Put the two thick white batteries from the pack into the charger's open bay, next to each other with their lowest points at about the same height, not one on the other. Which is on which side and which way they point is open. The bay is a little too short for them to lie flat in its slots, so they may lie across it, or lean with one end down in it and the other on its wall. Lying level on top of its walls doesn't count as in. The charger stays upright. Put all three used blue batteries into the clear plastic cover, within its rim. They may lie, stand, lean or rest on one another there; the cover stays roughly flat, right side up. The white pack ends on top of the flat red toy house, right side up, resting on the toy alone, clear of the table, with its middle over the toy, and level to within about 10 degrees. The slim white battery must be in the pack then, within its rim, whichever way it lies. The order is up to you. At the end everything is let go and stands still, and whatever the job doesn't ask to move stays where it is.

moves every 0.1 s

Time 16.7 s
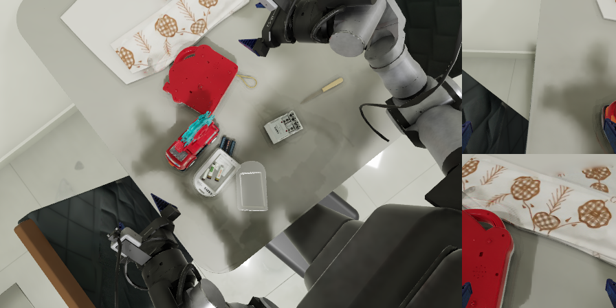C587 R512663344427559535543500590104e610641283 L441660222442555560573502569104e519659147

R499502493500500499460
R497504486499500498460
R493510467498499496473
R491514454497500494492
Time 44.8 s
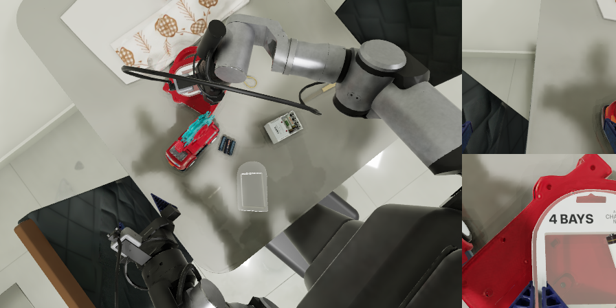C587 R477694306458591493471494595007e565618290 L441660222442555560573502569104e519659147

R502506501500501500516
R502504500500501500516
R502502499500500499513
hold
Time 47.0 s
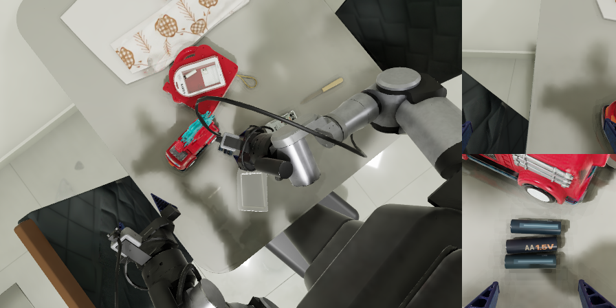C587 R505700264454588513526500597062e591639285 L441660222442555560573502569104e519659147

R496517492
R498508500
R499503499
hold
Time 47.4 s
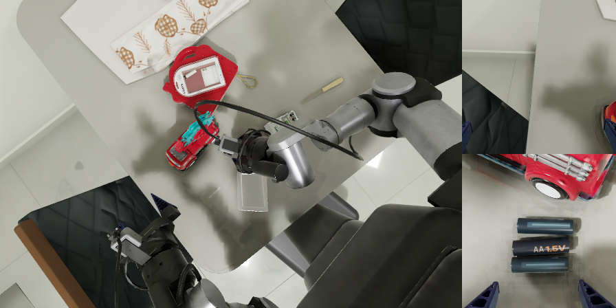C587 R505703263455588512527500596062e591641283 L441660222442555560573502569104e519659147

hold
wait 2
R498504501500503500500
R495508502500505500500
R495512502500503499500
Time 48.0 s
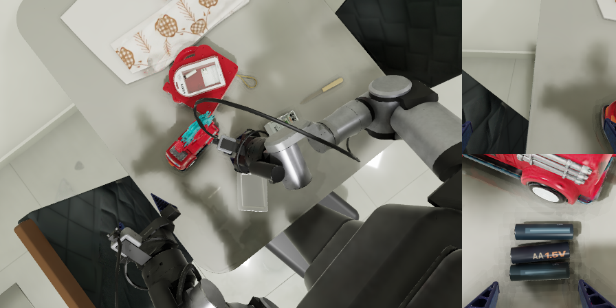C587 R503705263455588514530500595062e590642282 L441660222442555560573502569104e519659147

R494514503
R495510503
R497506502
R498502501500500500480
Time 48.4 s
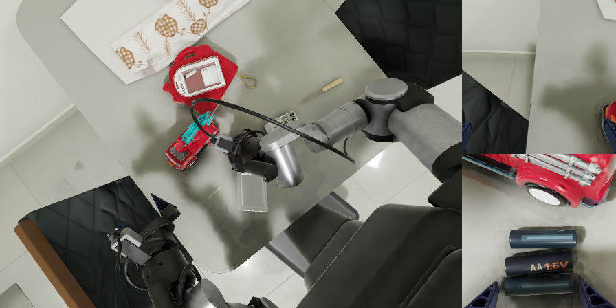C587 R502709264456588514531500595062e588642281 L441660222442555560573502569104e519659147

R499500501500500500480
R499499500500500500489
R499499500500500500494
R499499500500500500493
R500500500500500500493
hold
R500493500
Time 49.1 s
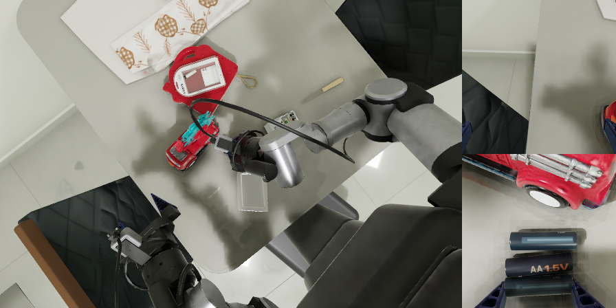C587 R502709264456589514531500595049e588642281 L441660222442555560573502569104e519659147

R501486500
R502474495500499501490
R505466490500497500490
R511475473500491500504
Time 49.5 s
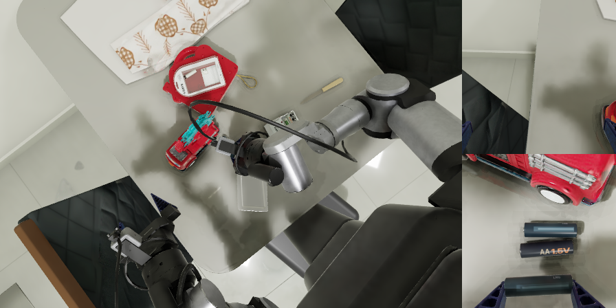C587 R504699260456589513527500596049e587641282 L441660222442555560573502569104e519659147

R517488459500487499500
R525498446500483497490
R525500442499481497490
R523501450499484497504
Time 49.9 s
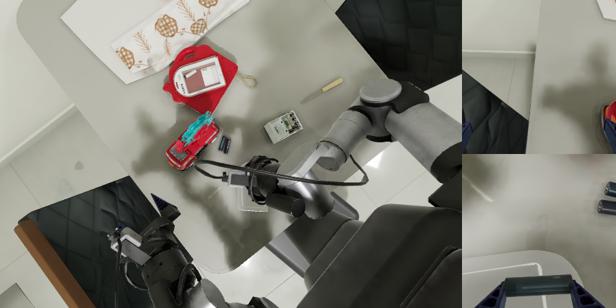C587 R512697242457590504507499600049e586642280 L441660222442555560573502569104e519659147

R519500459499487498500
R512500472500491499490
R508500483500495500490
R503499492500498500504e495496503
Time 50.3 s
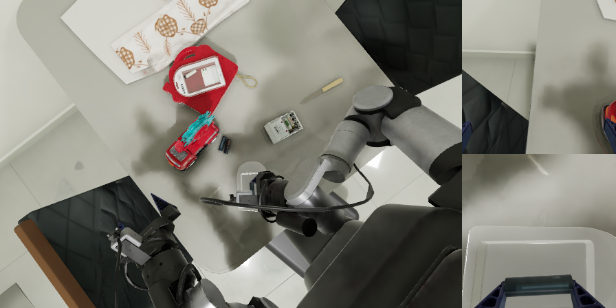C587 R518698230459591498493500600049e584644277 L441660222442555560573502569104e519659147

R501499497e495495504
R499499501500499500490
hold
R500500501500500500504
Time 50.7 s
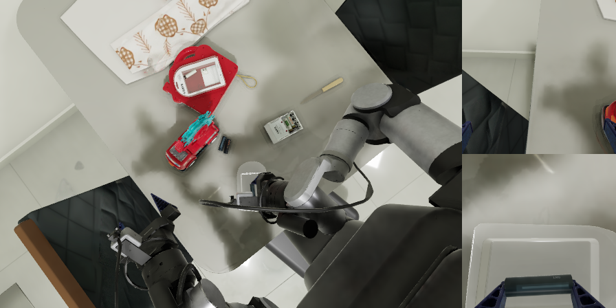C587 R518698229460591497492500600049e583643278 L441660222442555560573502569104e519659147

hold
R499500501500500501490
R498505500
R497509499500501500504
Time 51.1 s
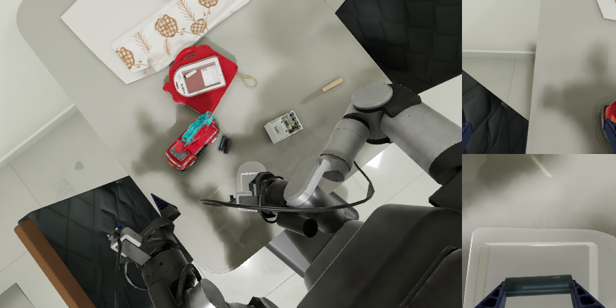C587 R517698230459591497493500600049e584643278 L441660222442555560573502569104e519659147

R496516500
R493520499500501500490
R495520499
R496516499500501499504
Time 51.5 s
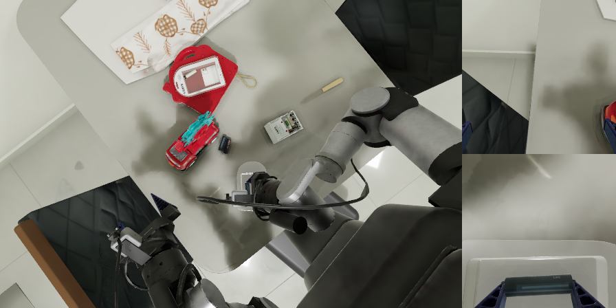C587 R514705230459591498494500600049e584644277 L441660222442555560573502569104e519659147

R498511499
R499507499500500500490
R500504499500500500514
R500502499500500500512
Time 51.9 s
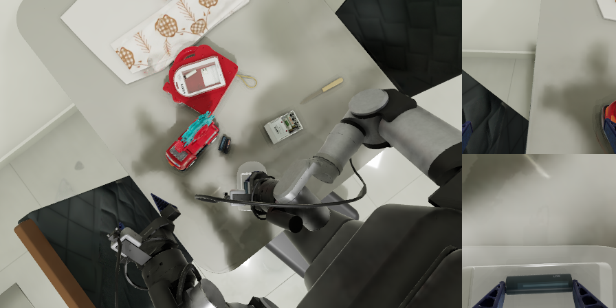C587 R513708230459591499495499600056e584645276 L441660222442555560573502569104e519659147

R501501498500500500508
hold
Re498497503
Re498497503
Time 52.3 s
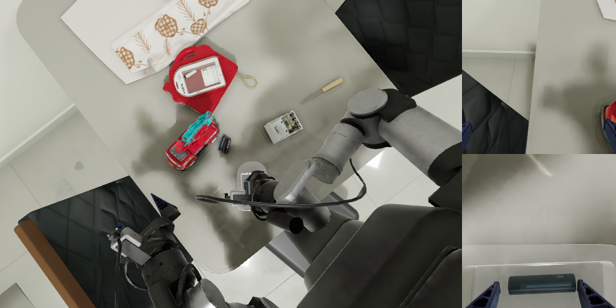C587 R514708229459591499495499600061e583644276 L441660222442555560573502569104e519659147

hold
hold
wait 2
R500492500
R500485500
